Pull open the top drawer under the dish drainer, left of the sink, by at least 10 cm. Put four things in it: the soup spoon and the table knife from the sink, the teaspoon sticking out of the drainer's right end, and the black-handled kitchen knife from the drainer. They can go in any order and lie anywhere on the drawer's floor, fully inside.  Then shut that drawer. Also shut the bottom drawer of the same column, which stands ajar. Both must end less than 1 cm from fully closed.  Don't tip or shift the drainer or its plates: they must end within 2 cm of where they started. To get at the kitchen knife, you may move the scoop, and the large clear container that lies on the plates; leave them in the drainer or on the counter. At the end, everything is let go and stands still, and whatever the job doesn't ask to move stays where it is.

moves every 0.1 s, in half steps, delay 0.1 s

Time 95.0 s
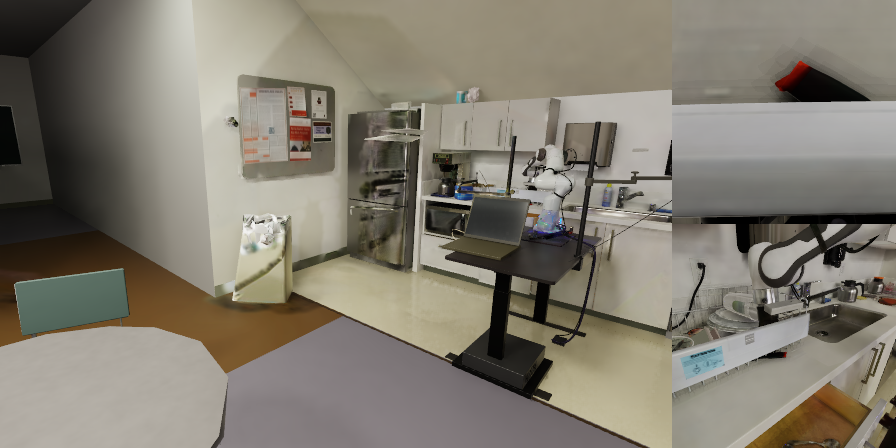C513 R935648999486598485428500570000e915537985

R481502515
R481502517
R479502519
R481502517
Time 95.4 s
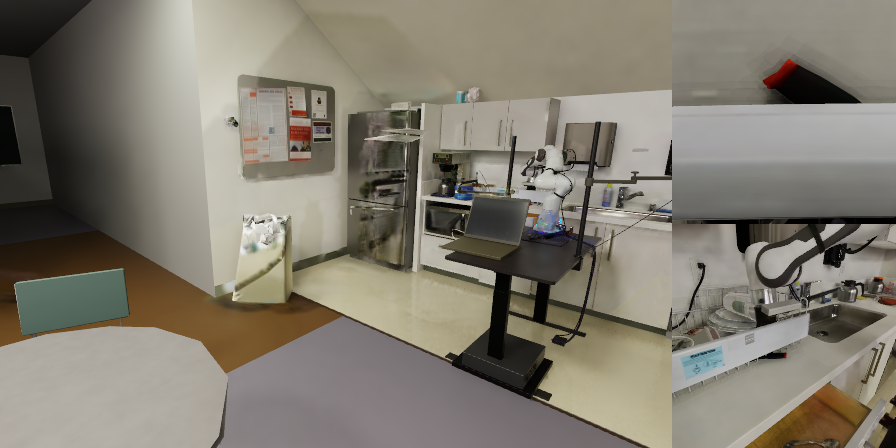C513 R933648999485598485428500570000e915538986

R483502518
R488502512
R493502509
R495502505
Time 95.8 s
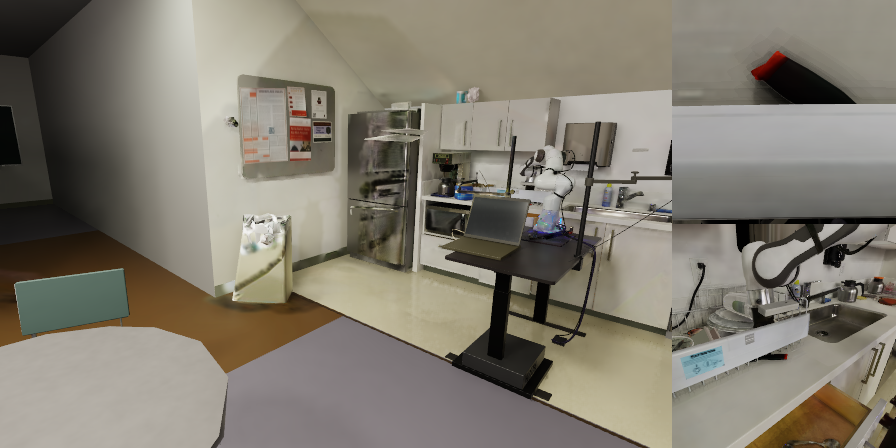C513 R931648999486598485428500570000e914539987

R495502503
R495502503
R495502503
R495502503
R495502503
R495502503
R496502501
hold
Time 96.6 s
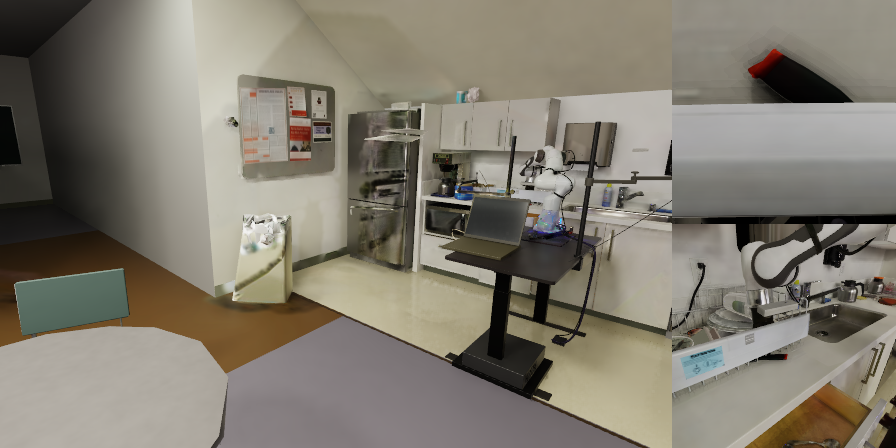C513 R931648999485598485428500570000e914540987

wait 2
R508490501502500498500
R520476503507500497500
R536458504511500492500
R550440504514500486500
R553418498517498482500
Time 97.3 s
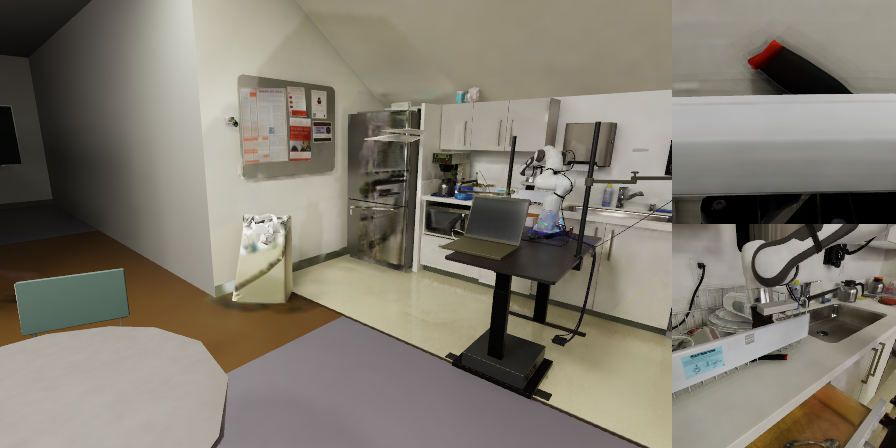C513 R933646999486598487429499570000e914539987

R551402488520496479500
R540386476520496475500
R532374465522496473500
R527366456523498471500
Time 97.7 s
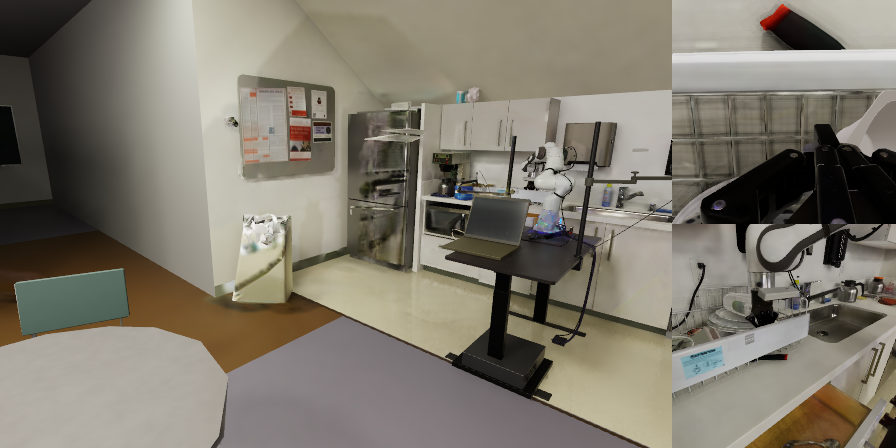C513 R939634999493600497429497570000e913532982

R524364451523500471500
R512370437525498470514
R499378427527494468508
R461416399527484468540
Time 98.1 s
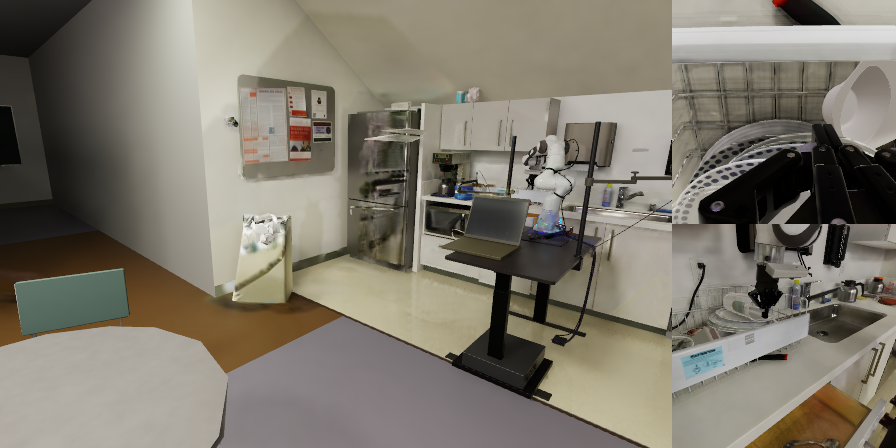C513 R942615999505599510428497569008e908520971

R429448371527474470532
R411500358527468472540
R405538355526466474540
R433582384519476481540
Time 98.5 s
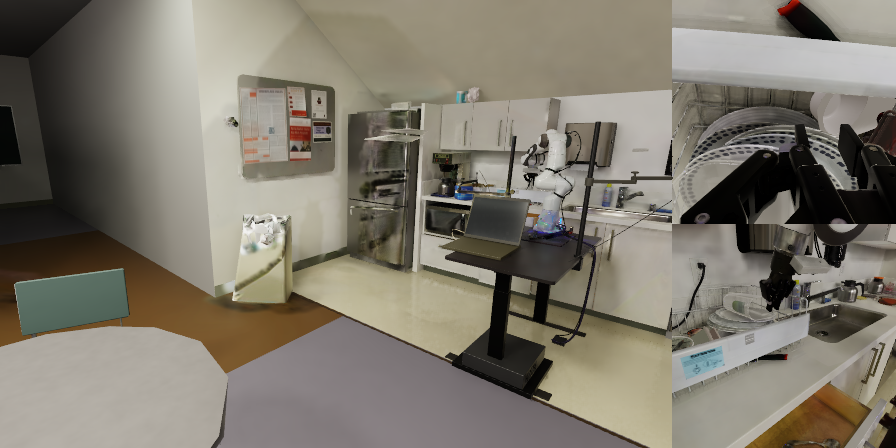C513 R932608999516595525420498559034e901508956

R459610416510486489537
R485622453505494495528
R499626484505496497519
R508618503504496499511
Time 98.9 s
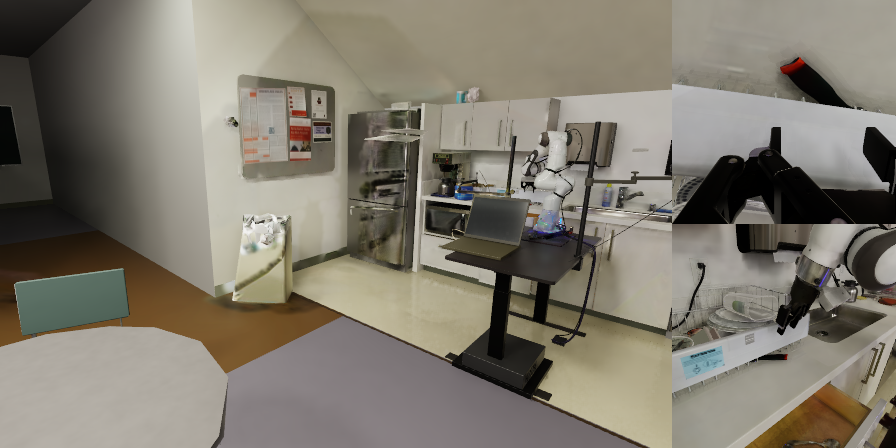C513 R925624999520593531416500554068e898506952

R508612511
R511592518
R516574525
R518554529
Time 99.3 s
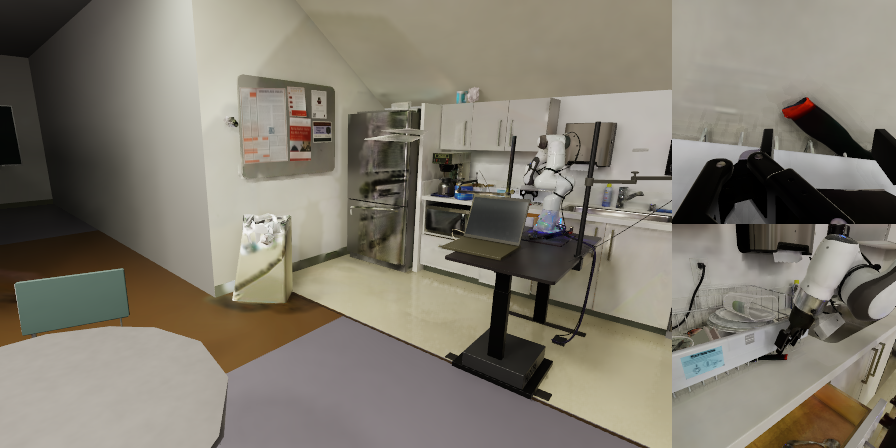C513 R926641999519593531415499553075e902512962

R518542529505498497500
R514526525505498497500
R511516518505498497500
R508504511505496497500
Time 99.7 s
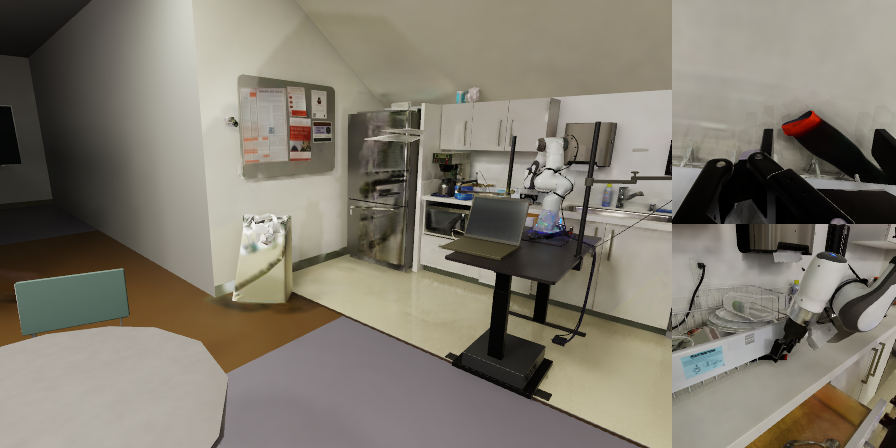C513 R928649999519593531416499554075e904516969

R507496507503496496500
R506492503503496496500
R506490501
R504492499
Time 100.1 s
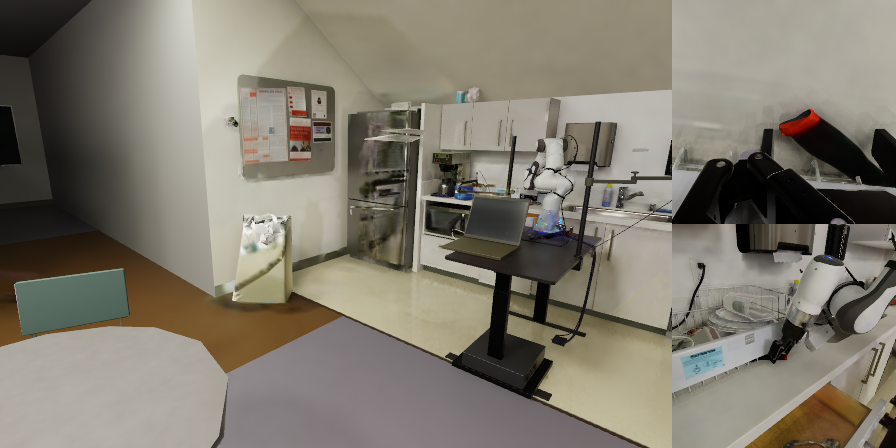C513 R928650999519593531416499554075e904518970

R505492497
R503492496
R503494496
R501494496
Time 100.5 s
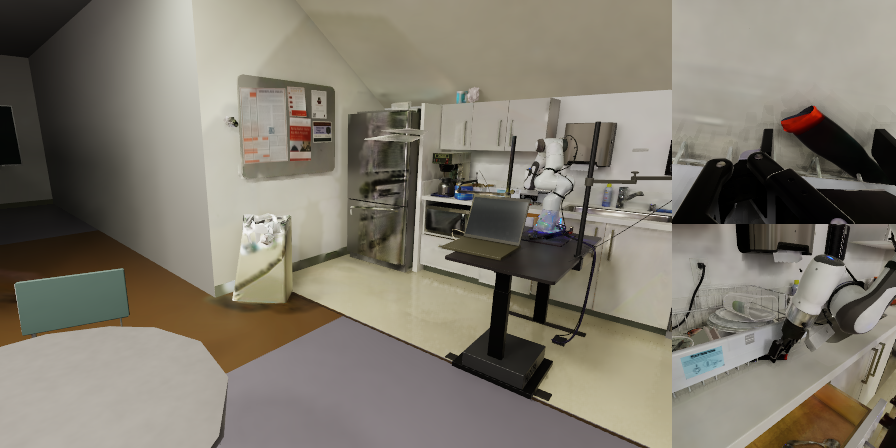C513 R929650999520593532415500553075e904518970

R499496496
R499496494
R497496493
R499496494
R499498494
R499498494
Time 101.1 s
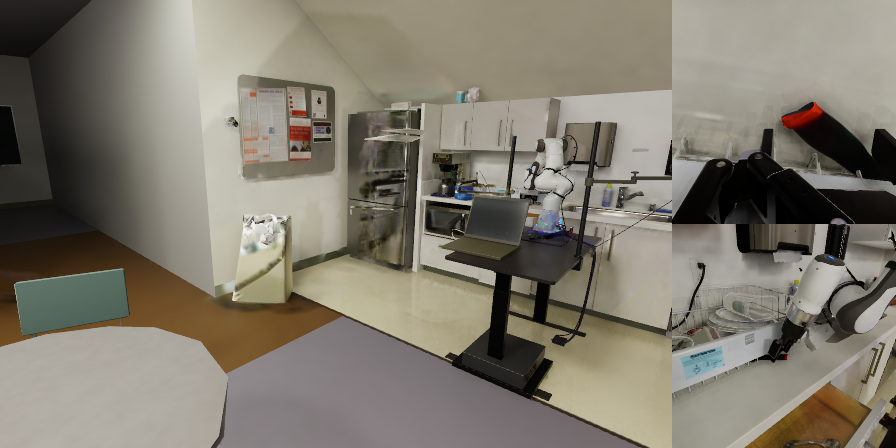C513 R929649999520592533415500552075e904518970

R499500494
R499500496
hold
hold
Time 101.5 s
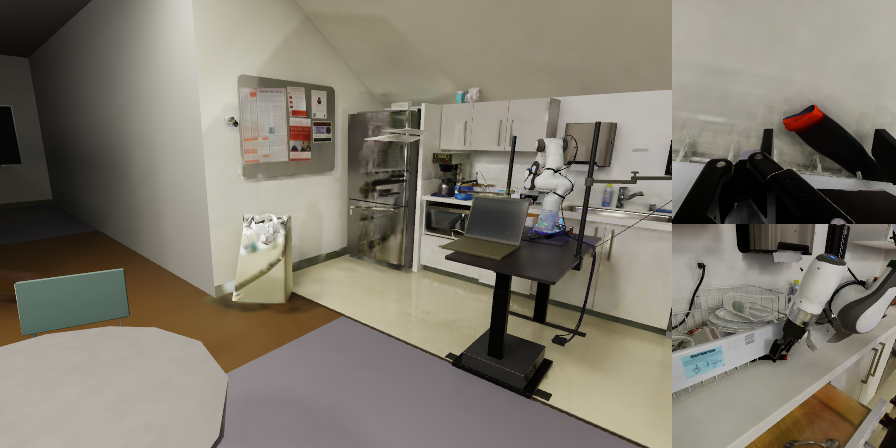C513 R928649999520592533415500552075e904517970

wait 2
R497504504
R495508505
R493512509
R490516511
R486516514
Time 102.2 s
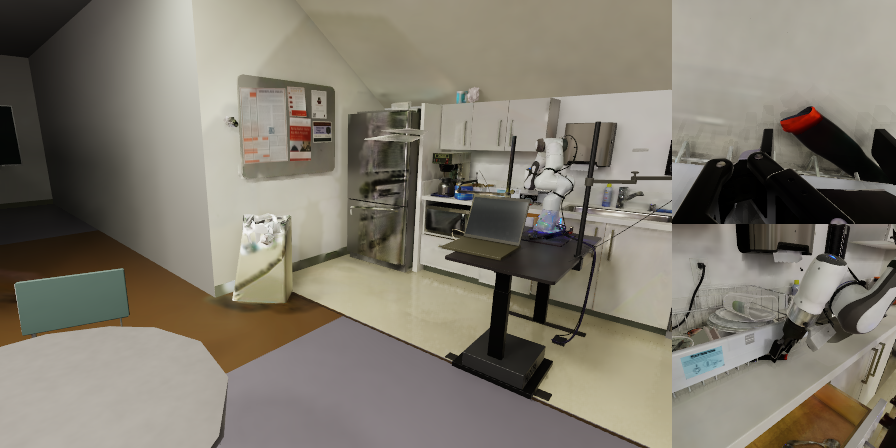C513 R928649999520592533415500553075e903517970

R483518520
R485516520
R487514518500496500500
R491512517498492500492
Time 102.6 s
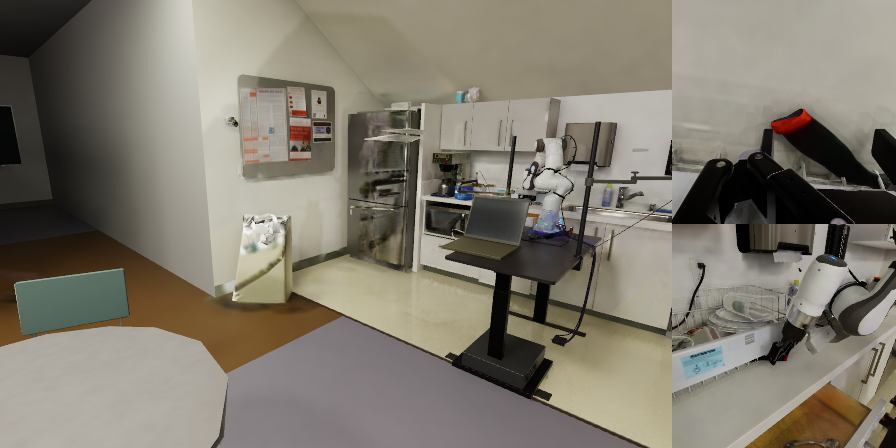C513 R925650999519593533415499552075e902517970

R493510517498490502493
R492510515496488501492
R492508515495488503500
R496508514495488503500
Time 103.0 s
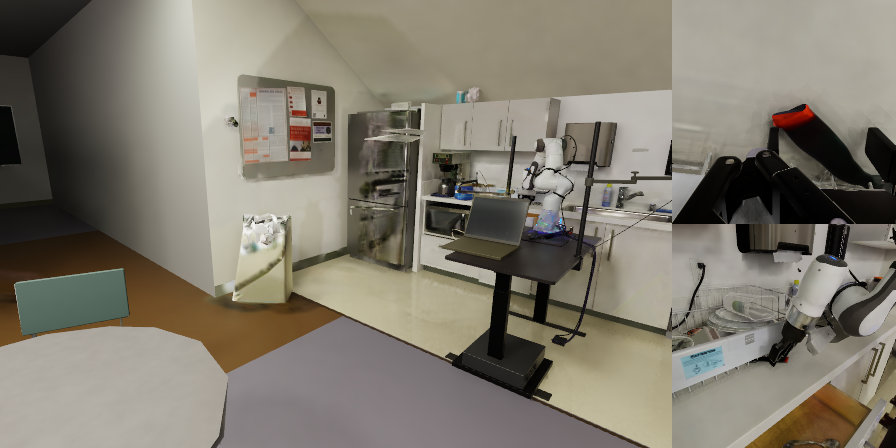C513 R923650999518593533413499550066e902517970

R496508512493488503500
R496508510493488503500
R495508507491488503500
R495508505491490505494
